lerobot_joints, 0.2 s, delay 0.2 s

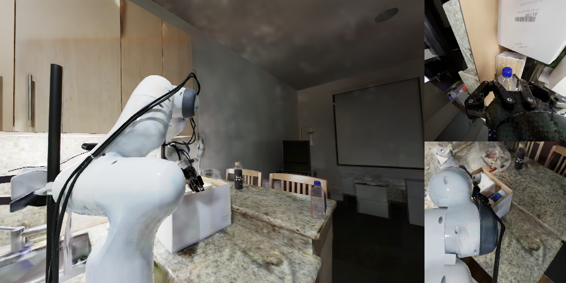R joints 32 30 17 -101 -43 109 75, 497 348 224, 24 -51 -83, 12 86 -49, 46. Camera -84 -341 502, 70 71 3, 71 -70 -4
{"j1.pos": 31.9, "j2.pos": 29.5, "j3.pos": 17.3, "j4.pos": -101.2, "j5.pos": -42.7, "j6.pos": 108.5, "j7.pos": 74.6, "grip.pos": 52}

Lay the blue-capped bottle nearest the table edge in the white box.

{"j1.pos": 33.9, "j2.pos": 25.5, "j3.pos": 18.3, "j4.pos": -97.1, "j5.pos": -39.9, "j6.pos": 101.3, "j7.pos": 72.1, "grip.pos": 100}
